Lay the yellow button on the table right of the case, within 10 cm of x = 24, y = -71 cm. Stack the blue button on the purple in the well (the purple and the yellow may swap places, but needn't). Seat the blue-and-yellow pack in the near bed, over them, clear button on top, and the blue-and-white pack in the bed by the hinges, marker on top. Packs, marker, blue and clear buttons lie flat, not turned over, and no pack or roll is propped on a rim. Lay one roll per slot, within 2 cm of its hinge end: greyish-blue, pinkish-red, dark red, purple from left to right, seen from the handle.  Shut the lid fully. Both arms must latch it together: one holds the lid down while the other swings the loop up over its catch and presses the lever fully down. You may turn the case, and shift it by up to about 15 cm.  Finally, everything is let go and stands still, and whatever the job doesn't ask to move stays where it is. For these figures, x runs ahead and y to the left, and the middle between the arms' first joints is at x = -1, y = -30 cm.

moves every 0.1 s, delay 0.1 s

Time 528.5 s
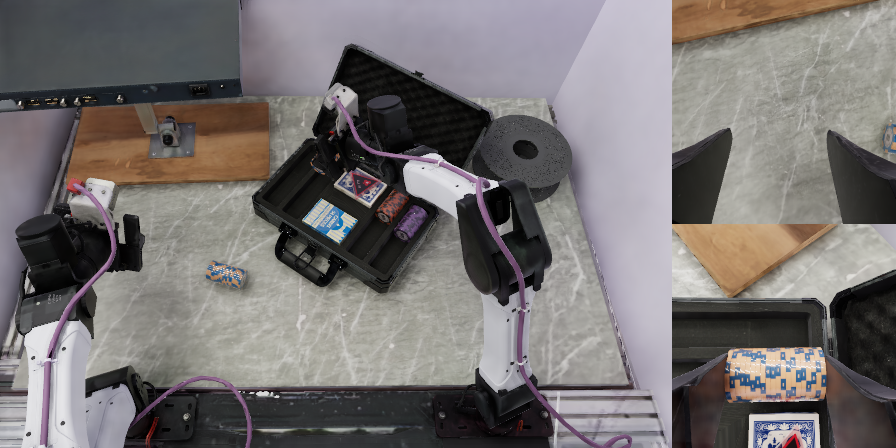C559 R495705417427541555558495581068 L410696362510544589598509484074

L533519494496532507500
L533517494497533507500
L533513494498533507500
L534509495499533507500
L535504495500533506500
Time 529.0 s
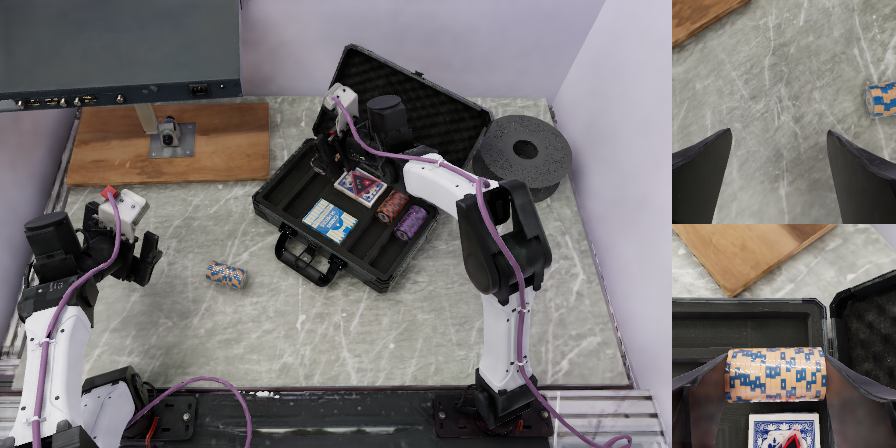C559 R495705417427541555558495581068 L418703361533552579587515454074

L534501496501533506500
L533501495501532506500
L533503494500532506500
L533503493500532505500
L532504492499532505500
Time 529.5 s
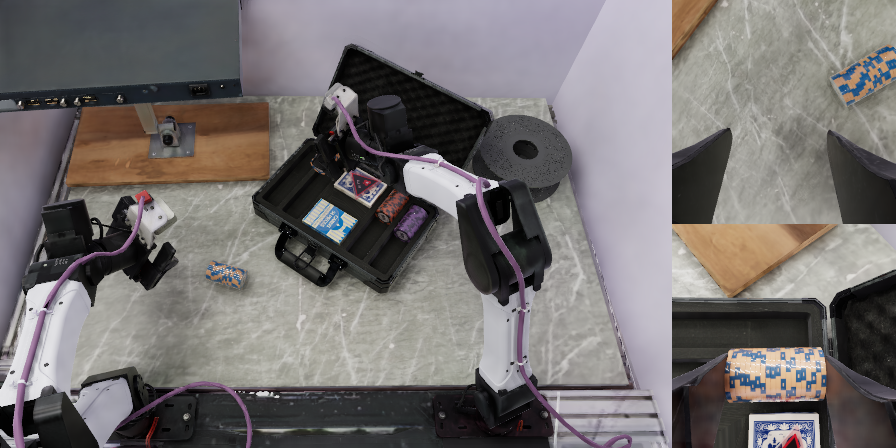C559 R495705417427541555558495581068 L427706362552557564565522427074

L532504491499532504500
L532504490499532504500
R500510500499500499490 L533504489499532504500
R499518500497499498490 L532504489499532504500
R499525500496499498490 L532504488498532503500
